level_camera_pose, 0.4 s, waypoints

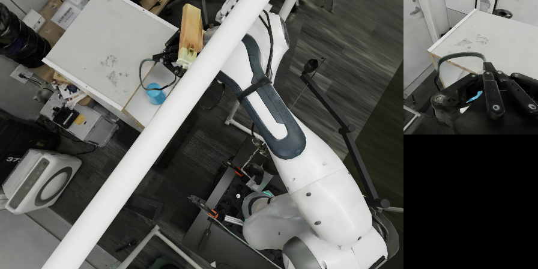R -122 669 328, -87 48 6, 6 -2 100, 3. Camera 1224, 0 99 17, 100 0 0
R469667332413548506506498600003

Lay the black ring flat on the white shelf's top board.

R453670342414548517520500598000
